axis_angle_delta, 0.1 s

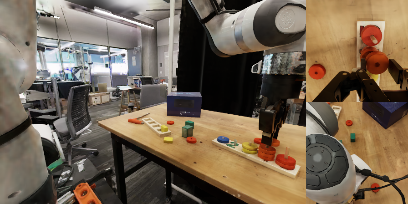R 524 -234 75, 0 1 -100, -100 8 0, 36. Camera 64 -299 254, 62 75 -21, 77 -64 -2

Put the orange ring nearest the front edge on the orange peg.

position: 0.3 0.0 0.0; rotation: -0.77 0.44 0.47 0.3; gripper: 0.0
